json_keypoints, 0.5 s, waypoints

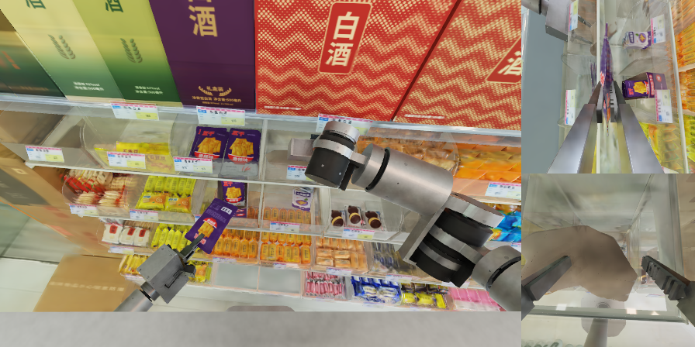R 554 -145 334, 50 0 -86, -7 -100 -4, 78. L 325 156 283, 81 -57 -12, -14 1 -99, 6. Base. Camera 84 2 906, 59 0 -81, 0 -100 0
{"right": {"points": [493.9, -145.1, 437.6, 557.8, -96.1, 336.1, 550.9, -193.3, 331.8]}, "left": {"points": [227.5, 224.7, 298.3, 322.9, 156.0, 270.8, 326.5, 155.6, 296.2]}, "base": [0.0, 0.0, 0.000]}

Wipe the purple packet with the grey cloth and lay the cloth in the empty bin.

{"right": {"points": [494.6, -144.7, 434.3, 559.4, -95.7, 333.4, 552.0, -192.9, 328.6]}, "left": {"points": [227.4, 224.9, 298.2, 323.1, 156.2, 273.4, 325.9, 155.9, 293.2]}, "base": [0.0, -0.1, 0.000]}
